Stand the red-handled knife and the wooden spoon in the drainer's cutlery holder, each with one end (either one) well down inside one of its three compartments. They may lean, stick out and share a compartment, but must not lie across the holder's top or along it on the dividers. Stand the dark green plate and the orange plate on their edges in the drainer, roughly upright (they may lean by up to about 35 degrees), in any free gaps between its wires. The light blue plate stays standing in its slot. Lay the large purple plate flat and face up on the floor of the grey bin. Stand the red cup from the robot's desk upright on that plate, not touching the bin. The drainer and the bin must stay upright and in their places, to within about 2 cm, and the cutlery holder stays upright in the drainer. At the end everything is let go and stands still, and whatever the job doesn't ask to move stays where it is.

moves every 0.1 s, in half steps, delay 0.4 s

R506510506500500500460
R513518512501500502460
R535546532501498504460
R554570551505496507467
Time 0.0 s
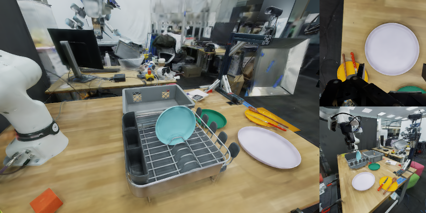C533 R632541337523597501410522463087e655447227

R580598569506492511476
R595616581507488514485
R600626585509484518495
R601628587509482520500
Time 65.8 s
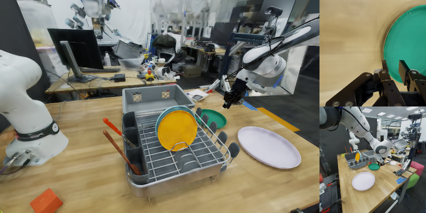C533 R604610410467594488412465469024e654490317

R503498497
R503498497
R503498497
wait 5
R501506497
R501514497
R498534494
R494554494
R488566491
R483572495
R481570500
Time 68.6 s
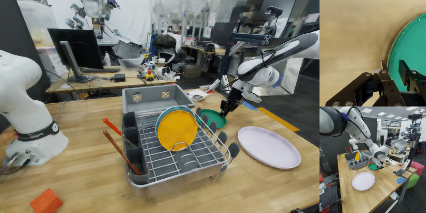C533 R601622406467594487411465470024e653496320

hold
hold
hold
hold
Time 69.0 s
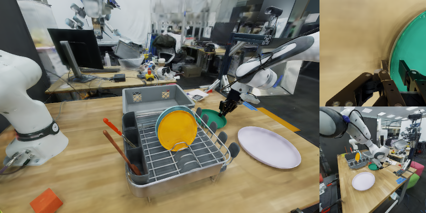C533 R601624408468594488411466469024e652498320

hold
R501498497500500500476
R501498497500500500476
R501498497500500500479
R501498497500500500488
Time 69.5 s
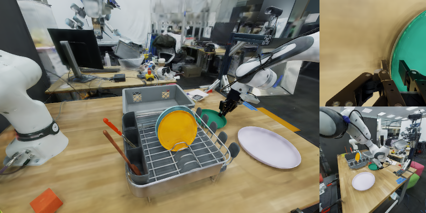C533 R601624408468594488411466469024e652498320

hold
hold
hold
hold
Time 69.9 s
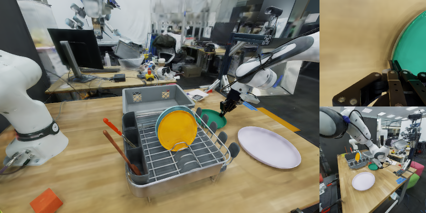C533 R601624408468594488411466469003e652498320

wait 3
R501488497
R501478497
R502452499
R504428499
R522382501497494486497
R539344503495490474497
R556318508498486458497
R563306516501486449497
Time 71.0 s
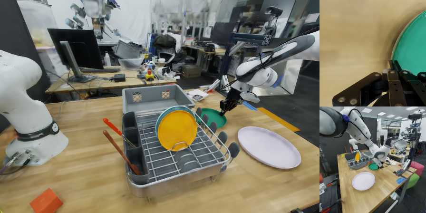C533 R601622409468594490411467468003e652496320

R560306519509484442497
R556312520514484438497
R550320514523484439497
R543324506528482441497
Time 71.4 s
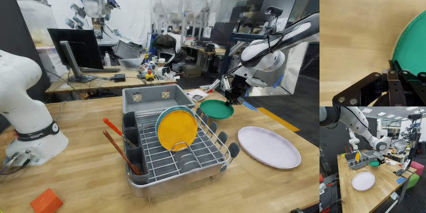C533 R607602411481597488410478462003e650486315

R520338478533482448497
R501352449536482453497
R474386416539482461497
R456414399542482468497
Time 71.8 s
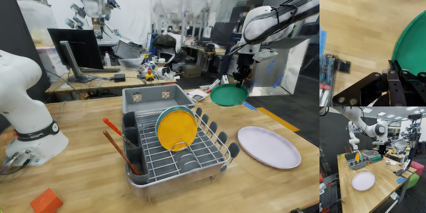C533 R616573416512599498413510452003e643475306

R441446383544478476497
R437466376546476481497
R430478368550472486497
R423482362552470492497
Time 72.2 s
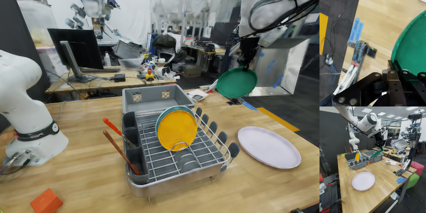C533 R614551413535592520425540448003e639463292

R414480354555464500497
R408478350555460506497
R405474345554454515497
R402472344554452519497
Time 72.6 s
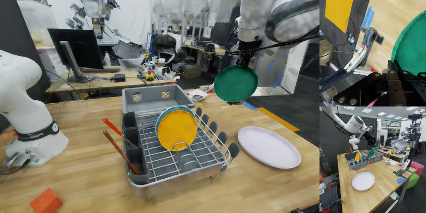C533 R602545398541578547438561451003e638453274

R399470341547448526497
R397468341542446530497
R392472345535446534497
R390476350530446536497
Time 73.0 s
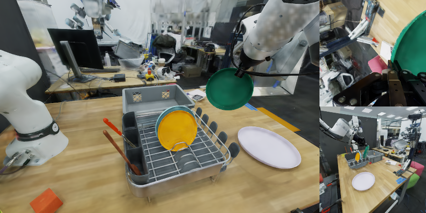C533 R585543378525561575448574458003e642447257

R386502364521448535497
R382526376515448535497
R391562409507454531497
R399588436504460528497
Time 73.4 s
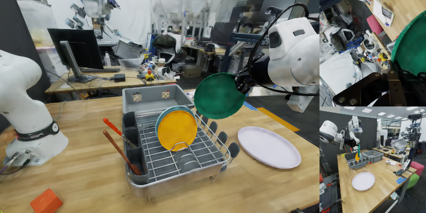C533 R567542355493544589450576459003e647445242

R415596471501474521497
R426598488499484515497
R439578501498492511497
R447554506497496510497
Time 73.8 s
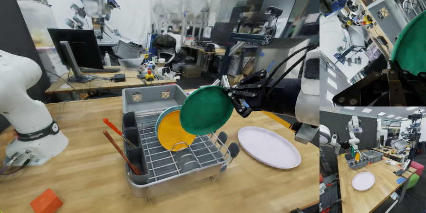C533 R552547336462533586451572451003e647445239

R455526510498498507497
R461506510500500506497
R467494508500500506497
R470490506500500506497
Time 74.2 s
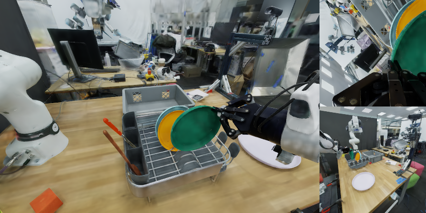C533 R546561332452531582453570446003e639446249

R474490505500500506497
R475490507500500506497
R479494505
R484498503
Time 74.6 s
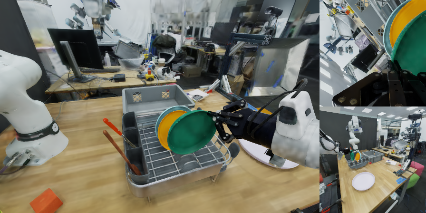C533 R544564332452532582453569445003e636447253

R492502503
hold
hold
hold
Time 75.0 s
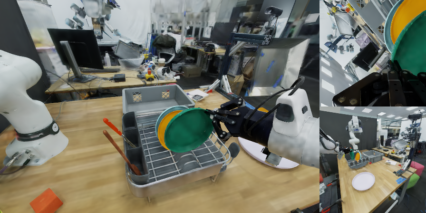C533 R541563333451530582451568445003e635448254

hold
hold
hold
hold
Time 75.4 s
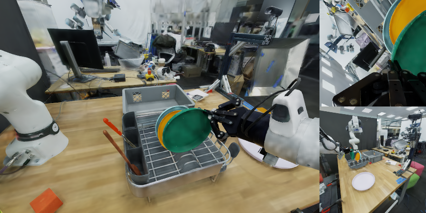C533 R540563333451530582451568445003e634448255

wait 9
R502506499
R502516499503502501497
R504538499
R501560497
R497570497496502499497
R494572500493502498497
R489564506490502497497
R484556510489500498497
R484546514489500498497
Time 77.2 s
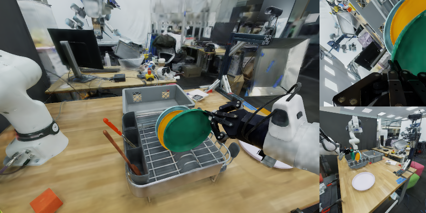C533 R541566334451528583450568447003e633449257

R489542517489502498497
R493536515490502497497
R493530511490502497497
R493524509492500496497
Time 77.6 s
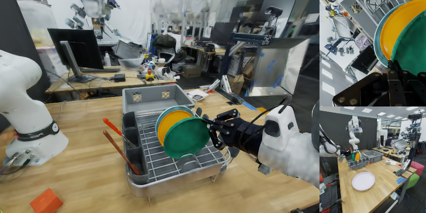C533 R541573333452531582450567445003e629451262

R494522508493500498497
R494520508493500498497
R496520508493502498497
R496518508495502498497
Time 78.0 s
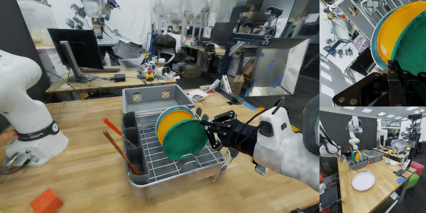C533 R541575334452533582450566444003e628452264

R498514505
R499508503
hold
hold
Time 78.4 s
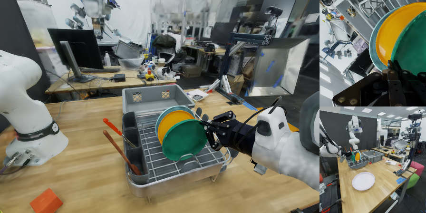C533 R540576335452534581450565443003e627452265

hold
hold
R500498500499500498523
R500498500499500498523
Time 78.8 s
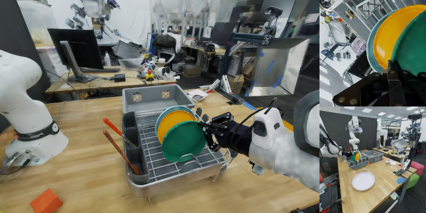C533 R540578335453536581450565442003e626453266

R502498499499500498521
R504500499501500497512
R503500497
R503500497
R503500497
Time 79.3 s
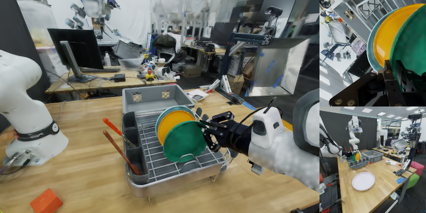C533 R539578336453536581450564442018e626453266

R503500497
R503500497
R503500497
R503500497
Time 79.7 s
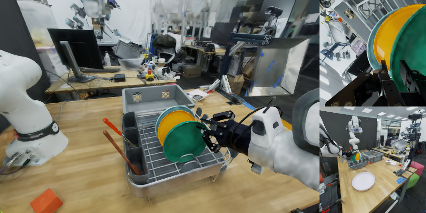C533 R539578336453536581451565442025e626453266

R503500497
R506496487
R510490480
R519480464
R526470448
R543450449500506500500
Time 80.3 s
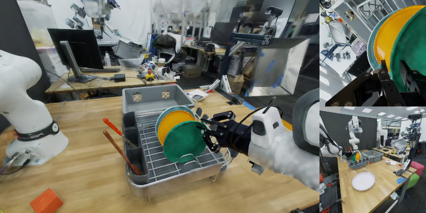C533 R540578336453536581451565442025e627453266

R555436453499514498500
R570426471498526494500
R577424483497536492500
R583440500494544489500
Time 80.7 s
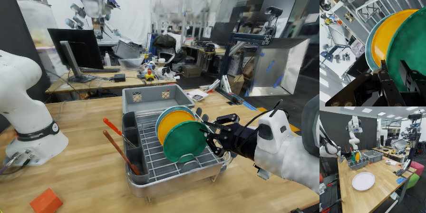C533 R542578331454538581451565442025e628451263

R584456510491550486500
R585480523484556485500
R582498533479558482500
R574514546472562482500
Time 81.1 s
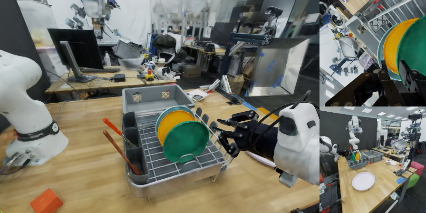C533 R552571328469542585445565448025e635447253

R570526560468566482500
R566540568462568484500
R561556570457568486500
R557566571452568490500
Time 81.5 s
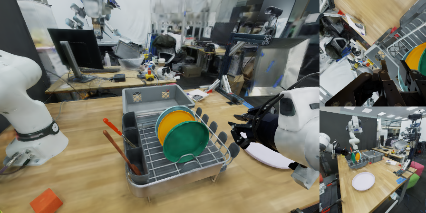C533 R565568329499552585436565459025e639446248

R555572570449566493500
R554576568446564498500
R553580566446564502500
R557586565446562509500
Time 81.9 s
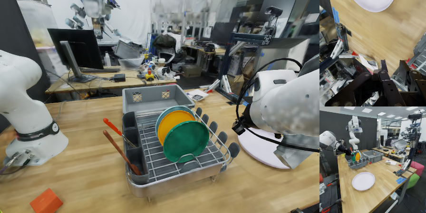C533 R576572336529567568427562470025e636448254

R556592563446560515500
R555604555450556520500
R553612549454554525500
R542612534466542523500
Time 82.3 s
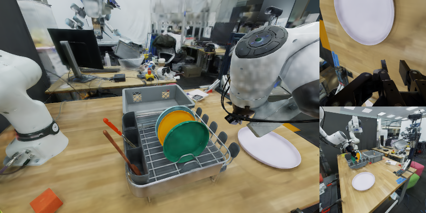C533 R584581345544583535417553480025e632452269

R531608521474530518500
R518586509482518510500
R508564499489512506500
R501538497492506503500
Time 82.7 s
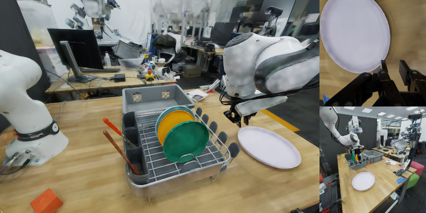C533 R593594352538593500408538494025e632458283

R502520499496504499500
R504512501
R504508501
R506510500
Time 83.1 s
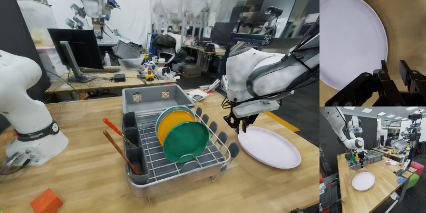C533 R596606354530595489405530500025e633464292

R506510498
R506510498
R506508500
R506504500
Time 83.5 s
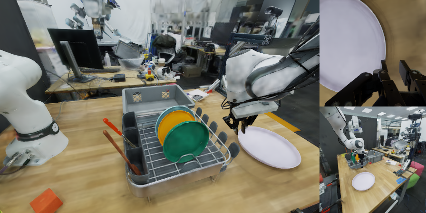C533 R596607354529595489404530501025e633464293

R504500501
R504496499
R501496497
R501496497
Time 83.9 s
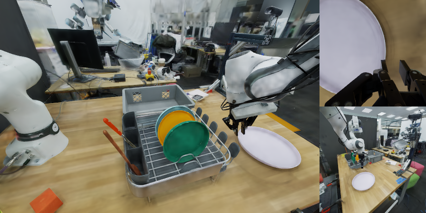C533 R596609354530595488405530501025e633465294

hold
hold
hold
hold
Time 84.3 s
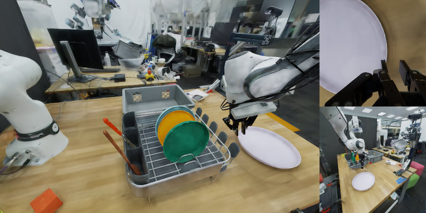C533 R597609354530594487405531501025e633466294

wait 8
R503506497
R507514495
R515536495
R523554492
R526568495
R525576500
R522574503
R518570504
R513558506
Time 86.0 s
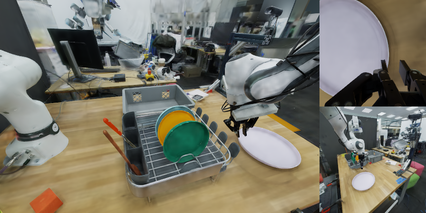C533 R598611352531594486405531501025e633466295

R508548506
R505536507
R503526509
R501522510
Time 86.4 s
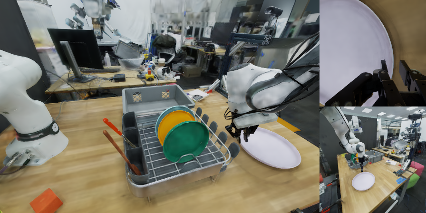C533 R602619351531594485405531501025e632469298

R501520510
R501520510
R503520509
R503518508
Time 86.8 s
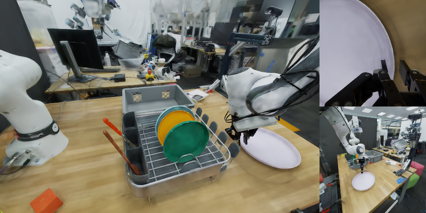C533 R602621351531594485405531501025e632471300

R501514504
R501506502
hold
hold
hold
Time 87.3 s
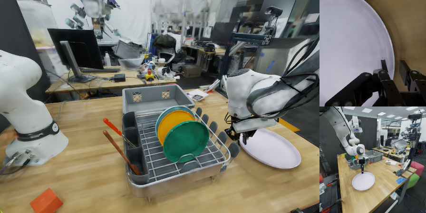C533 R602623352531594487405531501025e631471300

hold
hold
hold
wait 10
R501500497500500500474
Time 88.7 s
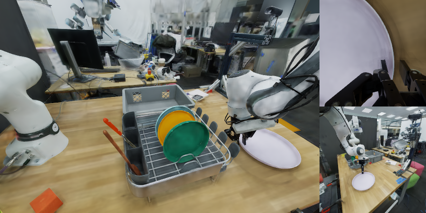C533 R602624352530594487405531501025e631472301

R501500497500500500474
R501500497500500500477
R501500497500500500487
hold
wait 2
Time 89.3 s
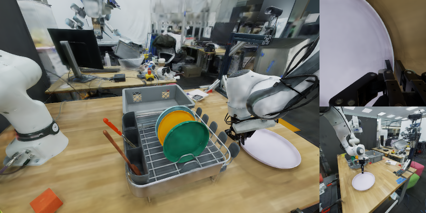C533 R602624352530594487405531501008e631472300

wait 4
R501490497
R501482497
R500458500
R500436500
R498394501497490503497
R495360498492482507497
R487342507486460514497
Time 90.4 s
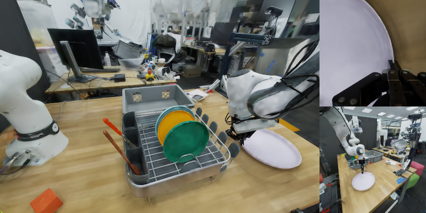C533 R602623352530594488405531501003e632471300

R485338516483444519497
R479354531482432521497
R472374540483426523497
R462400554483422523497
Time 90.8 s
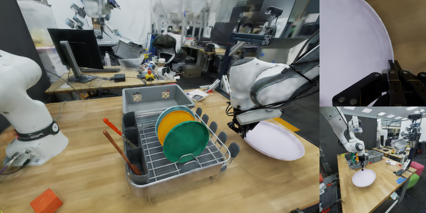C533 R602610354530595490405530496003e634465293

R451418566483420523497
R444434575485420522497
R440446581485420524497
R435458585487418524497
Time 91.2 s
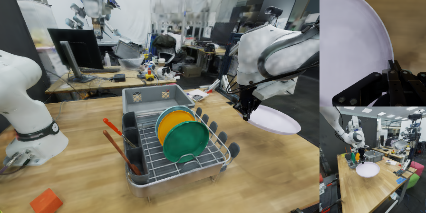C533 R599589359525597493409521464003e638457283

R429468587489418523497
R423476587490418520497
R418480584491418522497
R413484584493418522497
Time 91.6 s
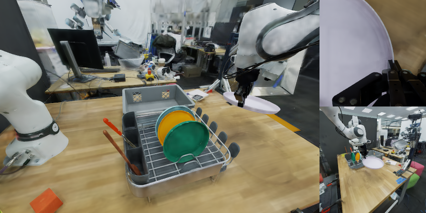C533 R593578369518598498430511430003e640456283

R412486582495418521497
R409488579498418520497
R407492578500418519497
R404494577504416518497
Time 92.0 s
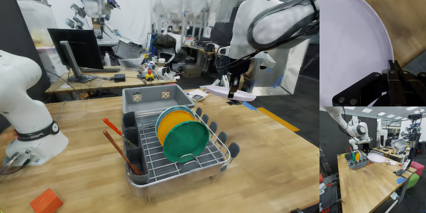C533 R584573379510599502463506407003e640459287

R402496577506416517497
R400500576508416516497
R398502577510418518497
R393506576513418519497
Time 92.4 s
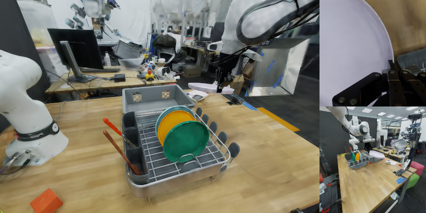C533 R572571387502600505503505400003e639463294

R391508575515418518497
R384512573517418517497
R380514574518420515497
R376522576520420514497
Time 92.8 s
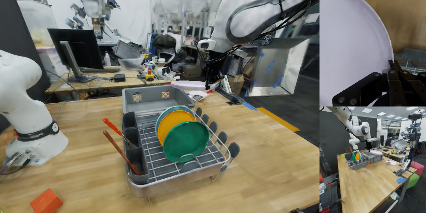C533 R560570393496600508543510410003e637470300

R372528577520422514497
R376544580520426514497
R381556583520432514497
R403568579515452514497
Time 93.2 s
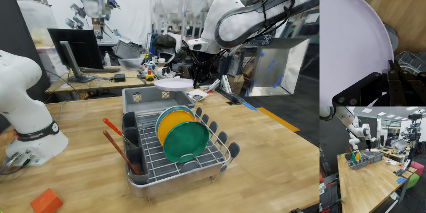C533 R545571399487598513575518436003e634478306

R424572574508470512497
R448560563506484511497
R467546556503492509497
R483526547503496508497
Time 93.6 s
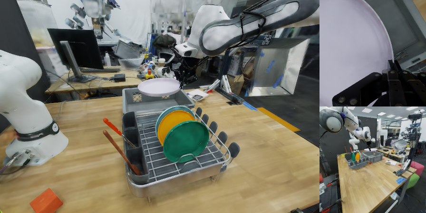C533 R529576405480597516592524470003e627490312

R491512539502498506497
R495506534
R497504529
R500506525
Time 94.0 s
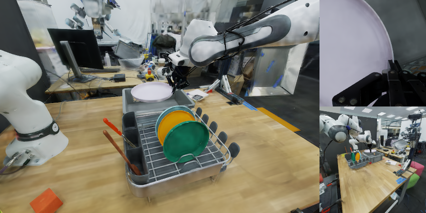C533 R521585409476596516594527479003e621502315

R502508525
R502506523
R501498521
R499492515
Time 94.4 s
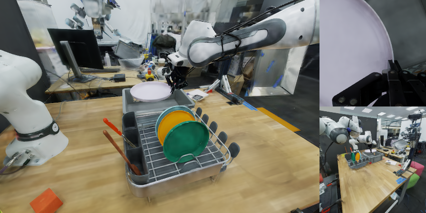C533 R520585411475595517594528480003e619505315

R499488509
R499490503
R497494497
R498498494
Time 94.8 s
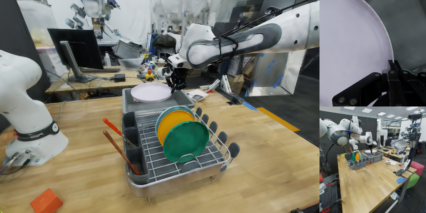C533 R520587413474595517594529481003e618508315

R500500494
R501500496
R502500495
R503500497
